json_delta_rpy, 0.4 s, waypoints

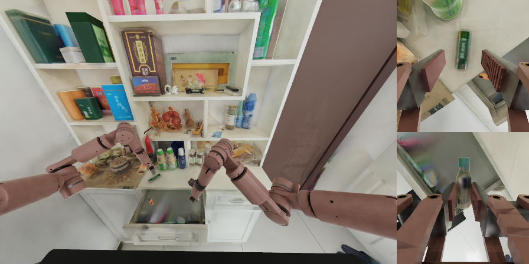R 379 27 76, 24 20 -95, 81 -58 8, 18. L 540 306 80, 14 -11 -98, -63 -77 -1, 48. Base. Camera 49 -1 623, 88 2 -48, 1 -100 -1

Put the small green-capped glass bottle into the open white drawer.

{"right": {"position": {"x": -24.1, "y": 11.8, "z": -99.4}, "rotation": {"roll": -0.3, "pitch": 6.1, "yaw": 5.4}, "grip": 0.00}, "left": {"position": {"x": -0.1, "y": 0.0, "z": -0.1}, "rotation": {"roll": 0.0, "pitch": 0.0, "yaw": 0.5}, "grip": 0.61}}
